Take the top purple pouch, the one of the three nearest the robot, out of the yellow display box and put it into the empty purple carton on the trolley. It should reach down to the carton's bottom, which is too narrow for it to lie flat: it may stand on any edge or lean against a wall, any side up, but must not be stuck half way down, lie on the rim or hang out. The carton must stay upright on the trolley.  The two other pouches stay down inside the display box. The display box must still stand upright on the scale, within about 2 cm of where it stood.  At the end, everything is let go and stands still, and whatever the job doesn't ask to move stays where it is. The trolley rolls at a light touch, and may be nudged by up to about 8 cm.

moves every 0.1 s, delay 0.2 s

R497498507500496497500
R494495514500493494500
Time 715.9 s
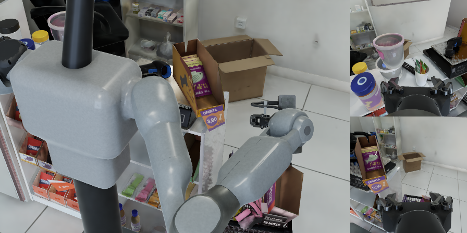C540 R568719510501559581600499500090e506684381 L368715600562555556567501426090e308685474

R489492524499488491500e522479502
R486490531499485488500e529475504
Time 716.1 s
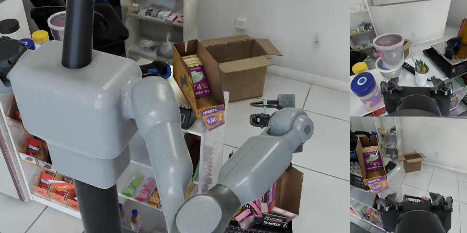C540 R568718512500559581600496502090e507684381 L368715600562555556567501426090e308685474

R484492532498484487500
R484492532498484487500
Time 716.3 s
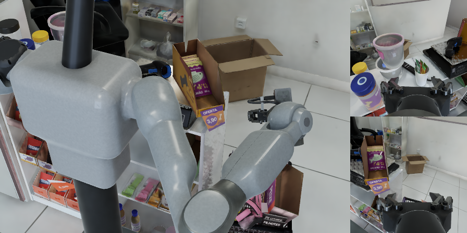C540 R566716517498559581599489511090e511681382 L368715600562555556567501426090e308685474

R484490533499484487500
R483489533499483487500
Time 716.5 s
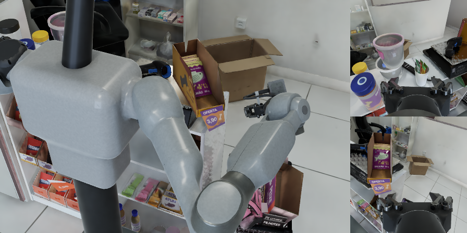C540 R563715523495560580596480522090e517678383 L368715600562555556567501426090e308685474

R483489533499483487500e536489518
R484489533499484487500e537489520
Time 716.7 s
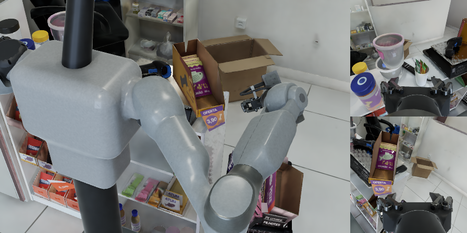C540 R560713529491561579590471532090e524676386 L368715600562555556567501426090e308685474

R484490532499484486500
R483489533499483487500
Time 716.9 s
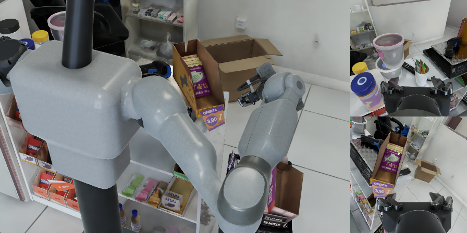C540 R557710535488562577583463542090e531675390 L368715600562555556567501426090e308685474

R483489533499483487500
R484488533500483487500
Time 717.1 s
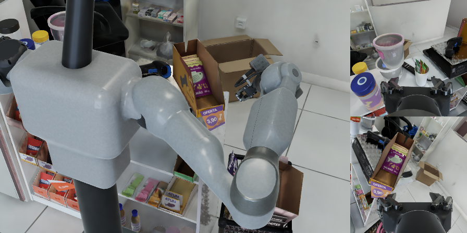C540 R554709541486564576574456551090e538673395 L368715600562555556567501426090e308685474

R483488533500484487500
R483488533499484487500
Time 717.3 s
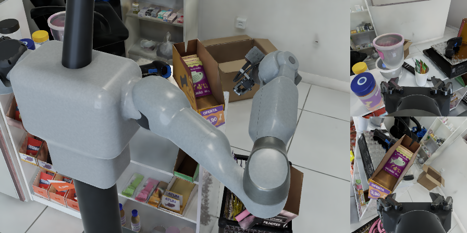C540 R551706547483565574563449559090e545672401 L368715600562555556567501426090e308685474

R481488534499483487500
R482488535500484487500
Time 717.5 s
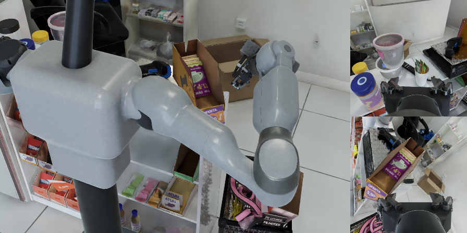C540 R548704553482567572551444565090e551671407 L368715600562555556567501426090e308685474

R482489535500484487500
R482489534500483487500
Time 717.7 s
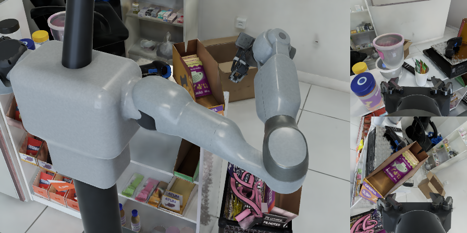C540 R545702559480570569538440571090e557670416 L368715600562555556567501426090e308685474

R482490535500484486500
R482492535500484486500
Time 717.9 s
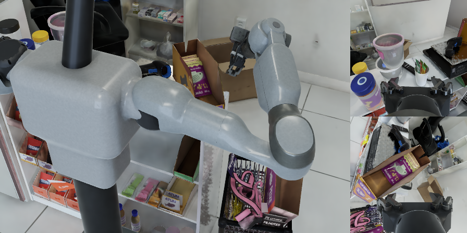C540 R541701565479572567524438574090e562669424 L368715600562555556567501426090e308685474

R479495536500483487500
R481497536500484487500
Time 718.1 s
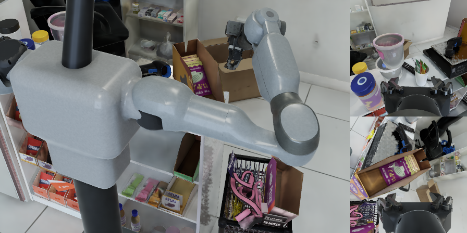C540 R539699572479574564509436576090e566668434 L368715600562555556567501426090e308685474

R482500531500486489500
R483502526500488491500
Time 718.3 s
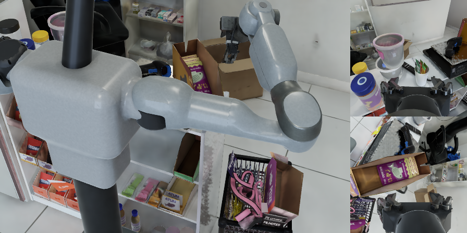C540 R535699578479576562494436576090e569667443 L368715600562555556567501426090e308685474

R488504518500492493500
R491503513500494495500
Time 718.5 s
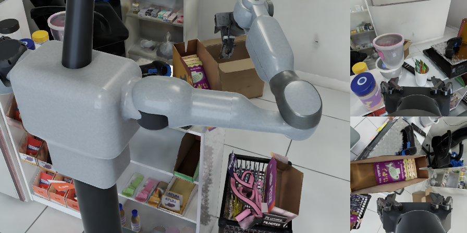C540 R532699584479577561482436575090e570665451 L368715600562555556567501426090e308685474

R495502506500497497500
R498500503
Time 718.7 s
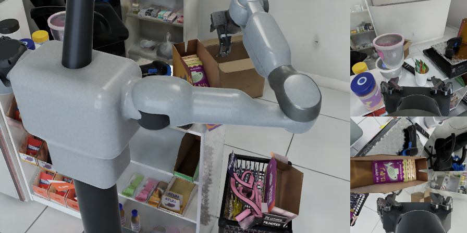C540 R530699587480578560476437574090e571665455 L368715600562555556567501426090e308685474

hold
hold
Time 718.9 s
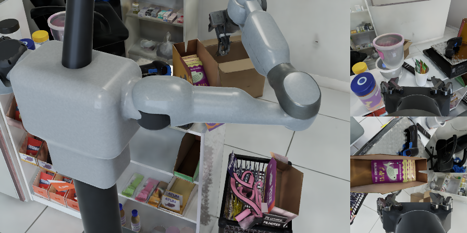C540 R529700588480578559474437573090e571665457 L368715600562555556567501426090e308685474

hold
hold
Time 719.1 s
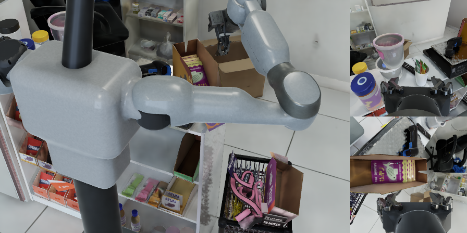C540 R529700588480578559473437573090e571665457 L368715600562555556567501426090e308685474

R493501493503500501500
R485501485507500502500
R480512475509500503500
R478521471511501504500
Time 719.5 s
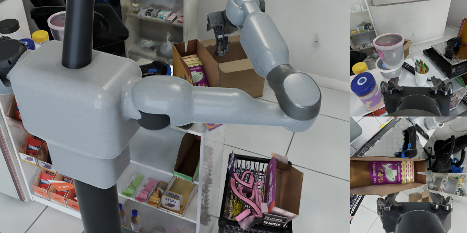C540 R526699587479575562474434571090e571665454 L368715600562555556567501426090e308685474

R484537475507501503500
R492548480503501502500
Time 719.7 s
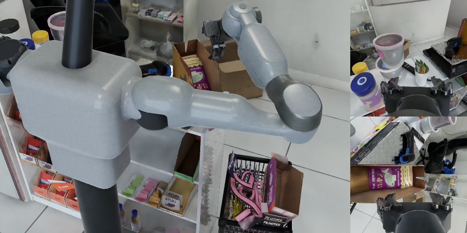C540 R522700583477569568475428565090e569667445 L368715600562555556567501426090e308685474

R496552488
R498553491
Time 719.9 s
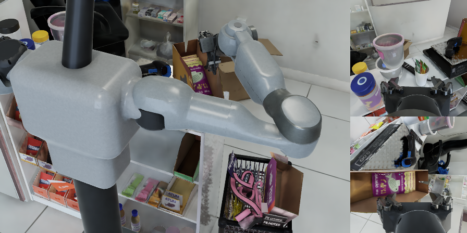C540 R519707580476565572477424561090e567668437 L368715600562555556567501426090e308685474

R498546494
R498540495
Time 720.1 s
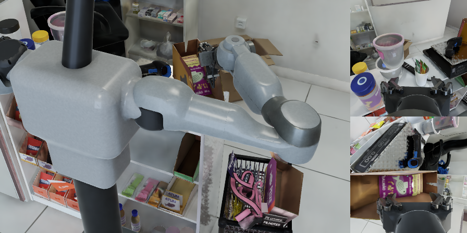C540 R519717578477564573477423560090e566669434 L368715600562555556567501426090e308685474

R499530497
R499524498
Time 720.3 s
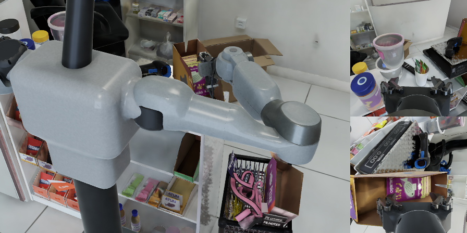C540 R519725577476564573477424560090e566669434 L368715600562555556567501426090e308685474

R499512499
R499505499
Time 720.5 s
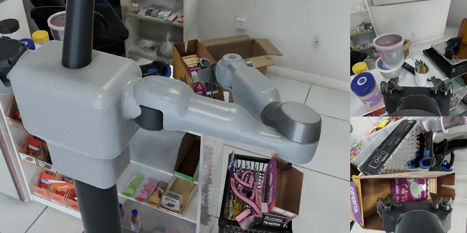C540 R519731577476565572478424561090e566669434 L368715600562555556567501426090e308685474

hold
hold
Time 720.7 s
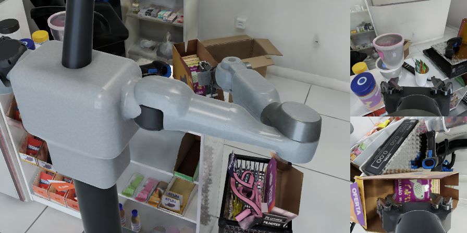C540 R519733577476565572478424561090e566669434 L368715600562555556567501426090e308685474

R499507502
R499513503
R497514505
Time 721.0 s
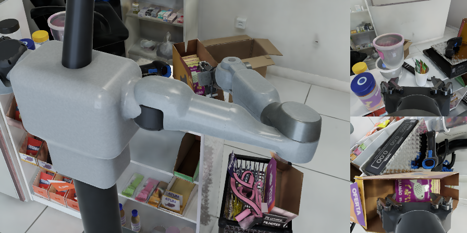C540 R519733577476565572478424561090e566669435 L368715600562555556567501426090e308685474

R496510508
R496505510
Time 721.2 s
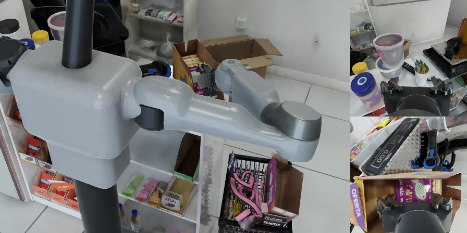C540 R518736578476565572478424561090e567669436 L368715600562555556567501426090e308685474

R496503510
R496499509
